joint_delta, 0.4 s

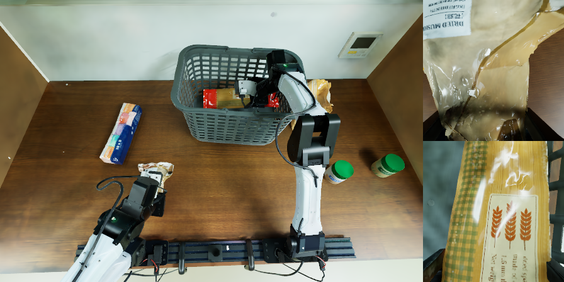R joints 4 139 129 -58 -26 -89, 559 -141 112, 31 47 -83, 92 7 38, 74. L joints -24 36 17 -41 -9 -13, 175 207 64, 52 -6 -85, -11 -99 0, 54. Camera -18 27 802, 48 -2 -88, -2 -100 2

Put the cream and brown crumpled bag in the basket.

R498537487509426498482 L500500500500499500489
